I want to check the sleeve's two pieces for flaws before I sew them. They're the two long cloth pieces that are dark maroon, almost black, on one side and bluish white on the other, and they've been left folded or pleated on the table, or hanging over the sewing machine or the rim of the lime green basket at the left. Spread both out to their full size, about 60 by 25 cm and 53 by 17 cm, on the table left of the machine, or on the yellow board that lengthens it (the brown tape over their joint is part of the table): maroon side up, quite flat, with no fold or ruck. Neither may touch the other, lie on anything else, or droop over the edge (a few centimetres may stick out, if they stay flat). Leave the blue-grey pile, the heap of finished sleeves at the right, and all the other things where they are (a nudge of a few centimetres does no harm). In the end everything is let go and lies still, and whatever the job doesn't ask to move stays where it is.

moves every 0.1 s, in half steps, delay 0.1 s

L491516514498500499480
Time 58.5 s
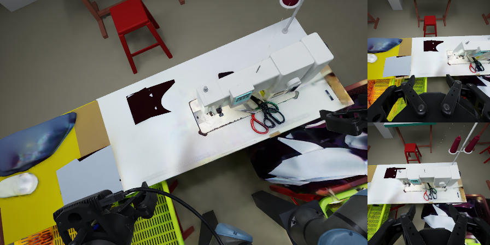C575 R575615283483588544593500536088 L453616235484588545594500534088

L486530526497500498480
L471562553492500495481
L463580569489498495500
L451602588485498493500
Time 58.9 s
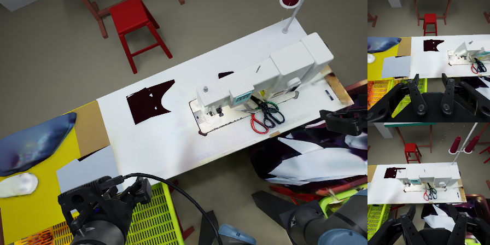C575 R575615283483588544593500536088 L449623241485589542594499534068

L450606594485498493500
L448612597484498492500
L448608597485498493500
L446608596485498493500
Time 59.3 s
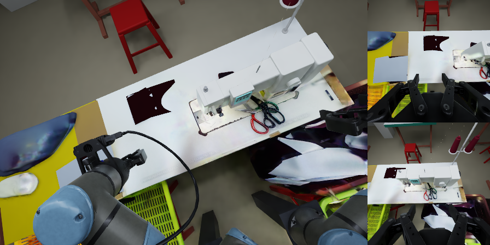C575 R575615283483588544593500536088 L440643258489594533593499536068

L446606596485498493500
L446608596484498492500
L448608597484498492500
L448608597485498493500
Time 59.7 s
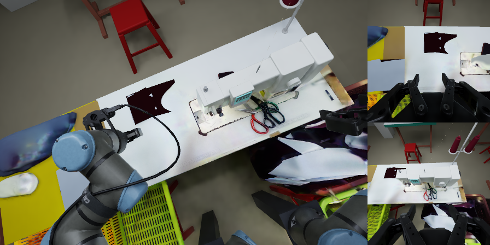C575 R575615283483588544593500536088 L430663276493597524593498537068

L448608597485498493500
L446610596485500493500
L446610596484500492500
L448610597485498493500
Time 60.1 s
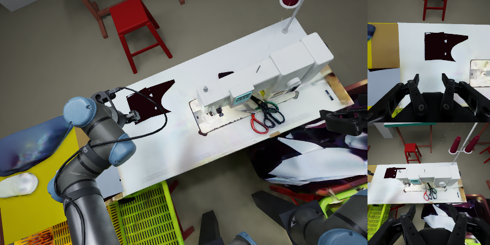C575 R575615283483588544593500536088 L421683294497599514592497538068

L448610597485498493500
L451602588485498493500
L457592579485498493500
L469566556490498496500
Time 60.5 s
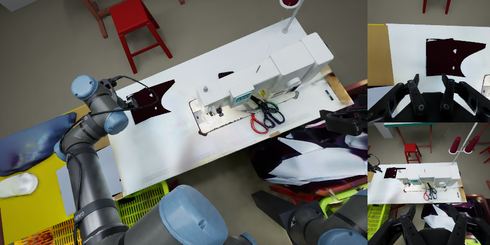C575 R575615283483588544593500536088 L411702311501600505592497539068

L480548539495500497500
L492522516
L497510508
hold
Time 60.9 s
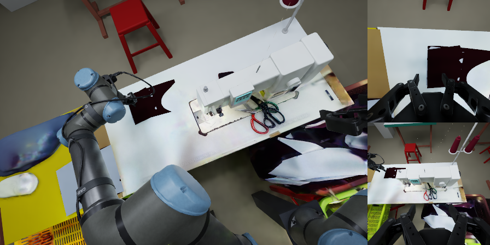C575 R575615283483588544593500536088 L408709317503600502592496540068

hold
hold
L491514514500502500468
L483528527500504500468
L483538527500502500468
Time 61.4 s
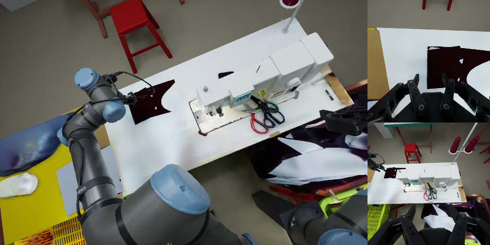C575 R575615283483588544593500536088 L407711319503600502592496539060

L490540515500502500484
L497524505
L498510503
hold
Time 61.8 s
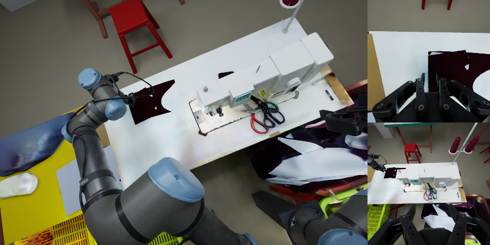C575 R575615283483588544593500536088 L405716321503600502592496538036

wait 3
L500506500
L500512500
L500516500
L501520498
L501514498
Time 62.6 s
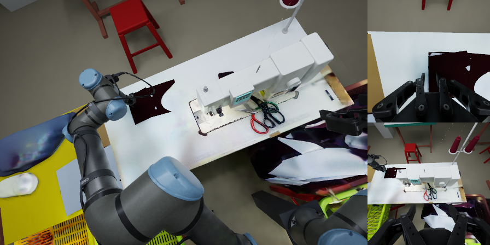C575 R575615283483588544593500536088 L405718322503600502592496538036

L501508498
hold
hold
L501502498498500499464
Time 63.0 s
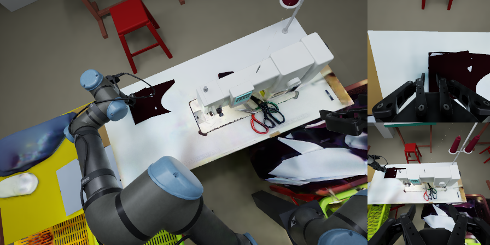C575 R575615283483588544593500536088 L405719322503600502592496538036

L501500498498500499464
L500500500500500500464
L498500499500500500480
L500498500500500500491
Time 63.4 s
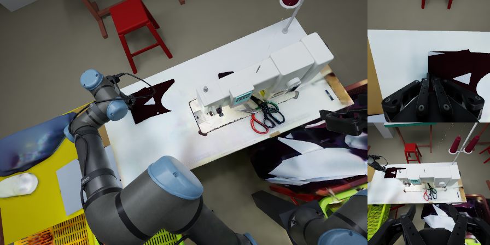C575 R575615283483588544593500536088 L405719322503600502592496538009

L500498500500500500491
L499498502500500500491
hold
hold
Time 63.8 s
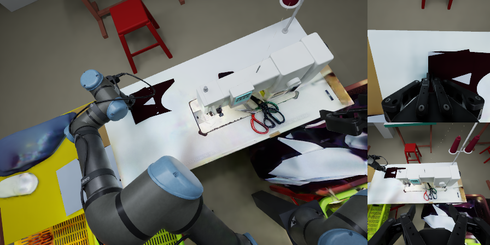C575 R575615283483588544593500536088 L405719322504600502592496538009

hold
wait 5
L506482502
L512466503499500502491
L523432508500498504491
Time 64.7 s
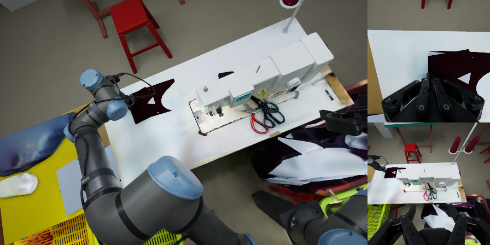C575 R575615283483588544593500536088 L406718322504600501592496538009

L527408513
L531374515500500504491
L530358512498500503491
L517340506
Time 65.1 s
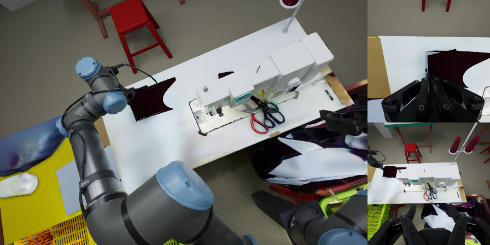C575 R575615283483588544593500536088 L411701324502600500592498538009

L504338500
L478340490
L458346480
L439366473
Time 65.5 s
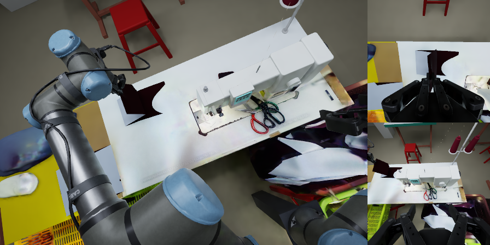C575 R575615283483588544593500536088 L410673324501600500592499539009

L436382471
L447420478
L463446484
L484478492
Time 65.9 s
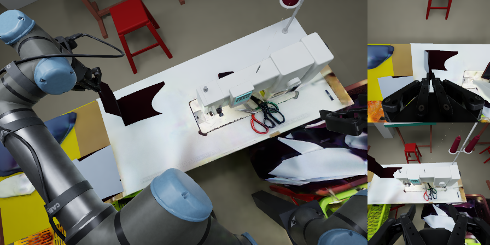C575 R575615283483588544593500536088 L400653319501600500592499539009

L492490495
hold
hold
hold
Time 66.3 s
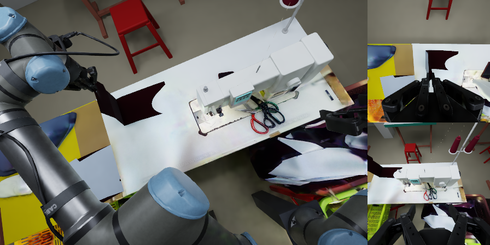C575 R575615283483588544593500536088 L399651319501600500592499539009

hold
L513500501
L527500506500498500491
L551498509
L565494513501496503491
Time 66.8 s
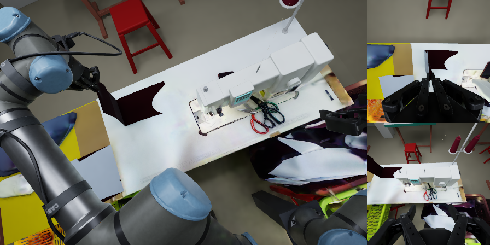C575 R575615283483588544593500536088 L401652319501600500592499539009

L580494515
L585492516
L568492512500498500491
L548494509
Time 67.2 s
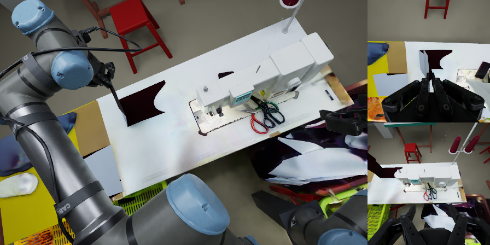C575 R575615283483588544593500536088 L415652322500600500591500541009

L523496505
L513496501
L503496499
L503496499
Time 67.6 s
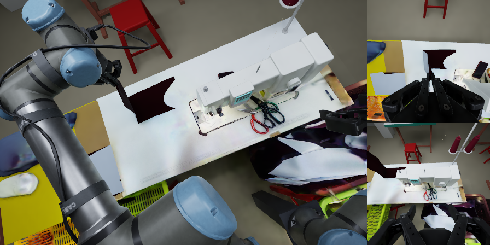C575 R575615283483588544593500536088 L419651323500600499591500541009

L502496501
L502496501
hold
hold
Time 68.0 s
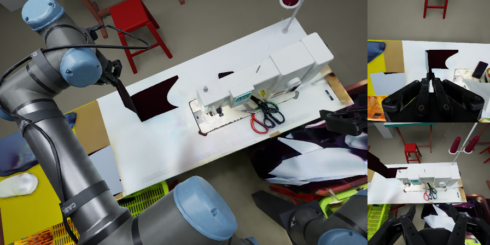C575 R575615283483588544593500536088 L419651323500600499591500541009

hold
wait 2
L485502493
L471504489
L446506477
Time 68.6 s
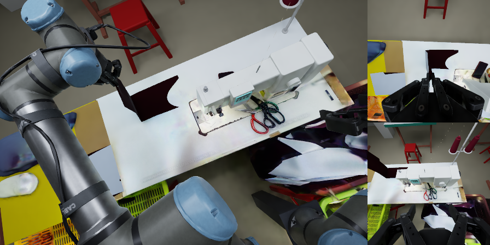C575 R575615283483588544593500536088 L418651322500600500591500541009

L430510472
L405518463
L391526459
L383544456
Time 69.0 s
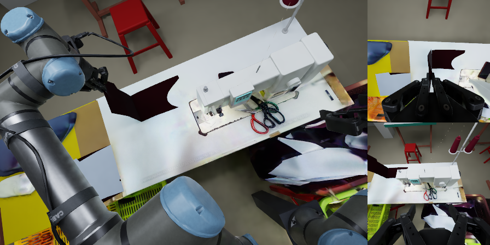C575 R575615283483588544593500536088 L405652317500600500591500541009

L383560456
L394584458
L404600460
L412610463
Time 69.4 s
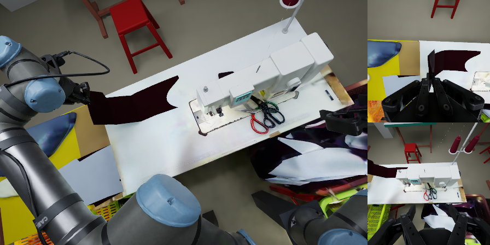C575 R575615283483588544593500536088 L385663309499600500591500541009

L413610466
L413608466
L414606464
L414600464
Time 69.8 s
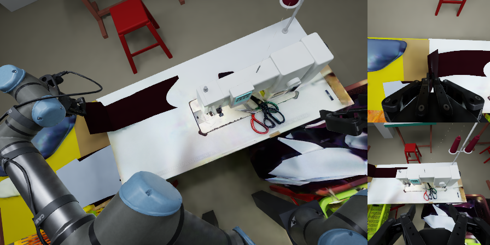C575 R575615283483588544593500536088 L369682303499600500591500541009

L414596464
L415590465
L417586466
L433582474
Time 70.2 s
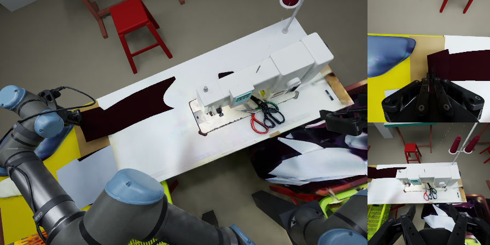C575 R575615283483588544593500536088 L353698297500600500591500541009

L448582481
L466574486
L473570487
L482556491
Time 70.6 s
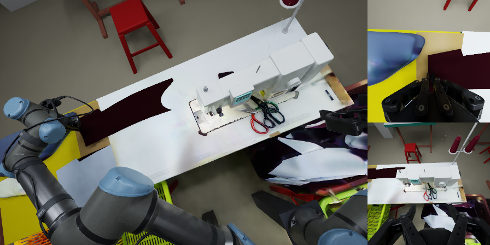C575 R575615283483588544593500536088 L344711294500600500591500541009

L488552492
L494530494
L499518494
L500508496
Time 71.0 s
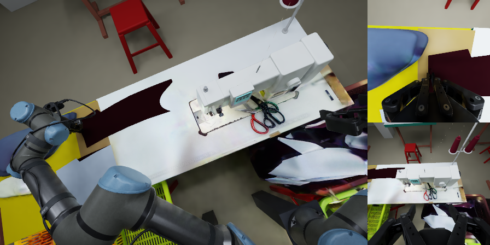C575 R575615283483588544593500536088 L342718293500600500591500541009

L499508497
L499506497
L499506497
L499504497
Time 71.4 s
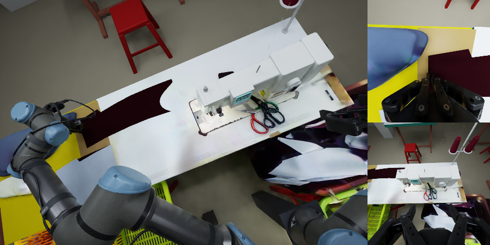C575 R575615283483588544593500536088 L342718293500600500591500541009

L501504498
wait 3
L500502500500500500525
L500502500500500500525
L500500500500500500525
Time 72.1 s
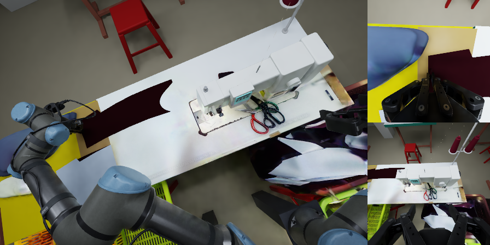C575 R575615283483588544593500536088 L342719293500600500591500541013

L500500500500500500515
hold
hold
hold
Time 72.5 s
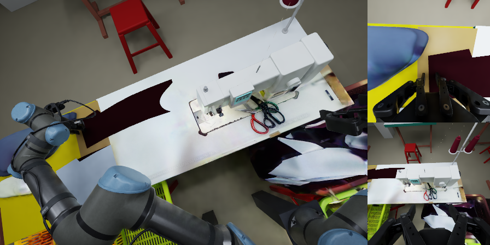C575 R575615283483588544593500536088 L342719293500600500591500541034

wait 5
L500478500
L500456500
L495424485
L490406470
L478426419
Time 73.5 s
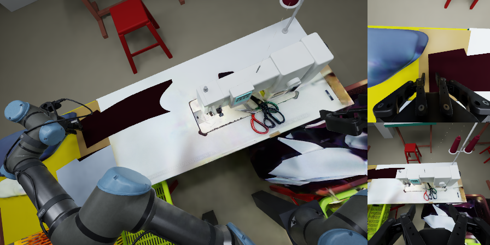C575 R575615283483588544593500536088 L342711291500600499591500541034

L470458379502502501500
L463480349502504501500
L463480349
L465490350500504500500
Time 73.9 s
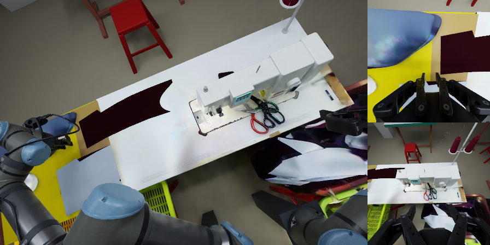C575 R575615283483588544593500536088 L337704270500600500592500540034

L465498350
L468516349501504498500
L468526349502504497500
L473532364
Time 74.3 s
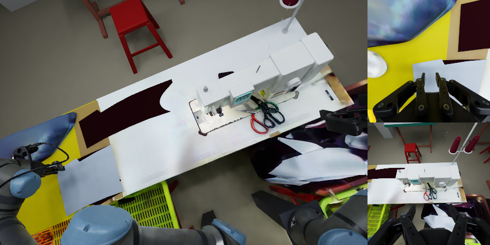C575 R575615283483588544593500536088 L331706242501600500593499538034

L476530378502502497500
L484522414
L488514438
L494504475
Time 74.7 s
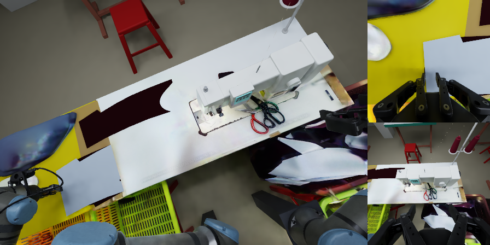C575 R575615283483588544593500536088 L327712221504600501593496537034

L496498488
L499494502
L499494502
L499494502
L499494502
L499496502
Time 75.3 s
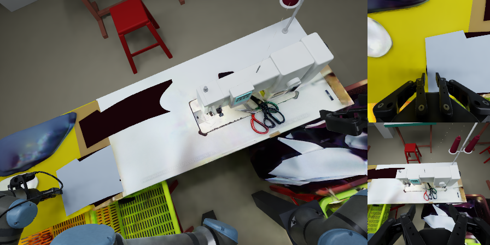C575 R575615283483588544593500536088 L327712219504600501593496537034

hold
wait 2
L496516502
L493532503
L493538503
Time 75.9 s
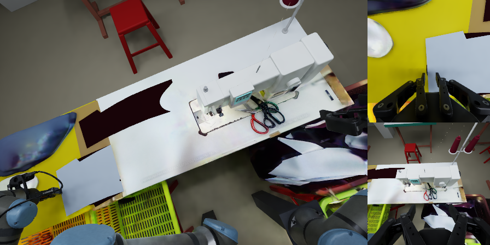C575 R575615283483588544593500536088 L326713219503600501593497537034

L494534501
L497526501
L499522502
L500514500
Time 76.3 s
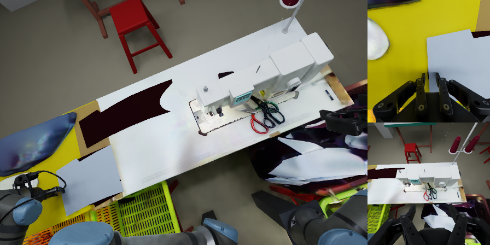C575 R575615283483588544593500536088 L325718220503600501593497537034

L503512499
L503508499
L503508499
L501506498
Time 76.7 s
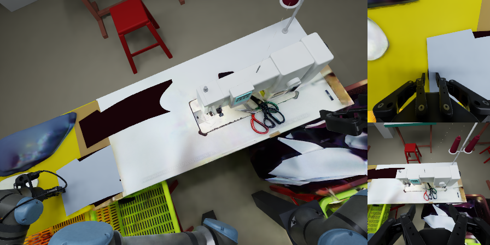C575 R575615283483588544593500536088 L325719220503600501593497537034

L501506498
L501504498
hold
hold
L500502500500500500466
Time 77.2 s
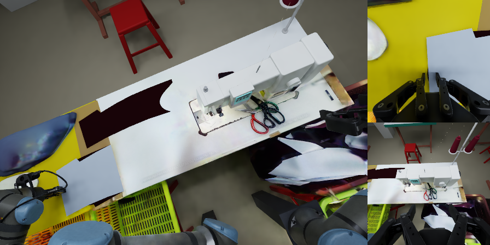C575 R575615283483588544593500536088 L325719220503600501593497537034

L500504500500500500466
L500502500500500500467
L500502500500500500482
L500502500500500500488
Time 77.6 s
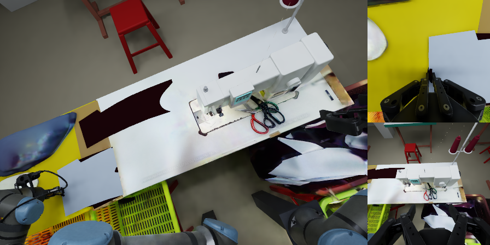C575 R575615283483588544593500536088 L325719220503600501593497537012

L500502500500500500488
L500500500500500500488
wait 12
L503486499501496503490
L504474500500494504490
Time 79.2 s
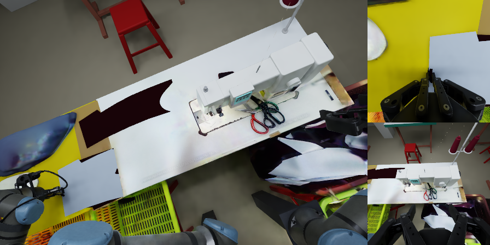C575 R575615283483588544593500536088 L325720220503600501593497537012

L510450504498492506490
L512436508497492505490
L520422510498494503490
L522418510
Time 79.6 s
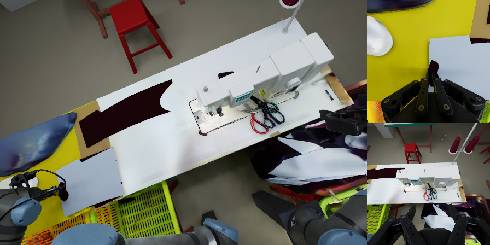C575 R575615283483588544593500536088 L327711220501600500591499541012

L518432509500498500490
L515450507
L504474505
L501484503
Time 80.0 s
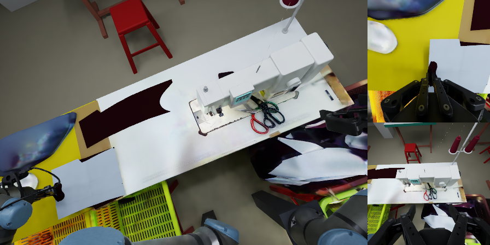C575 R575615283483588544593500536088 L331701221501600500590499543012

L499496502
hold
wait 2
L491514499502498501490
L482532495502496501490
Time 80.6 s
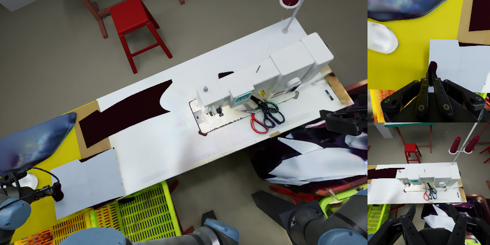C575 R575615283483588544593500536088 L330700222500600500590500543012

L470560491500494500490
L465574487498494499490
L469570490
L478558490
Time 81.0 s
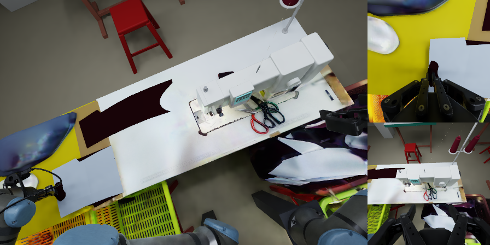C575 R575615283483588544593500536088 L326709220500600500589500545012

L485546493
L485544493
L490528496
L495514497
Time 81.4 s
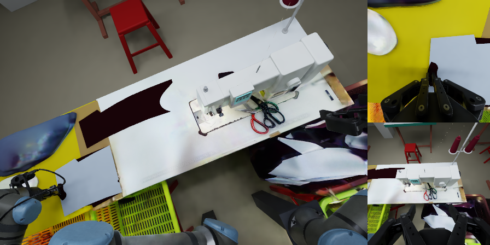C575 R575615283483588544593500536088 L323717219500600500589500546011

hold
hold
hold
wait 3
L500500500500498500517
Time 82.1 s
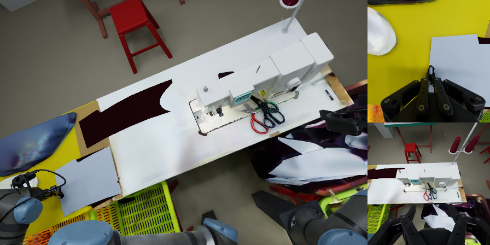C575 R575615283483588544593500536088 L322718219500600500589500546011

L500500500500498500517
L500500500500500500517
L500500500500500500509
hold
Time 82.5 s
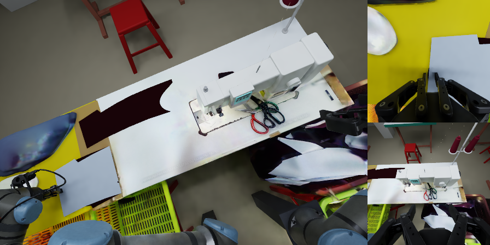C575 R575615283483588544593500536088 L322718219500600500589500546028

hold
hold
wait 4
L498482503
L497462508
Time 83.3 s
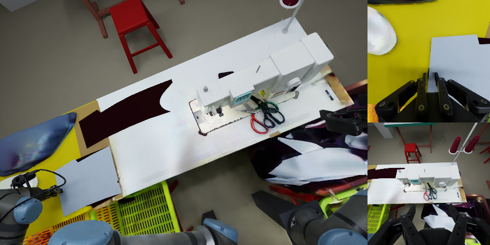C575 R575615283483588544593500536088 L322718219500600500589500546028

L486466534501508498500
L474482559502514497500
L472504563503516495500
L482510548503512495500
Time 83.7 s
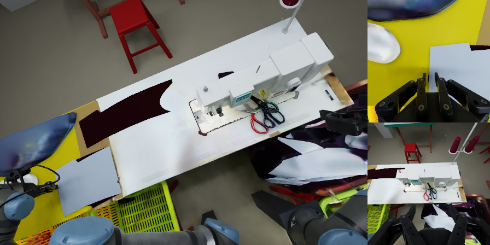C575 R575615283483588544593500536088 L319714226502600501591498542028

L492508523501506498500
L497502512
hold
hold
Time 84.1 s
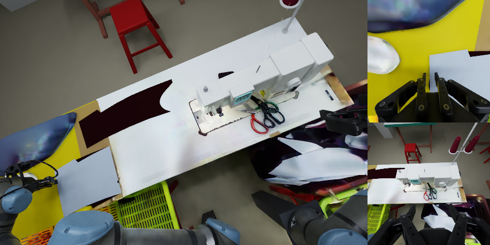C575 R575615283483588544593500536088 L317715230503600501592497539028

hold
L502512504
L501524506
L500528504
L502524501
L503514499
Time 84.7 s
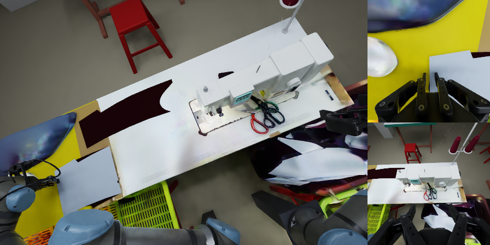C575 R575615283483588544593500536088 L317718231503600501592497538028

L503508499
hold
hold
hold
L500500500501500498472
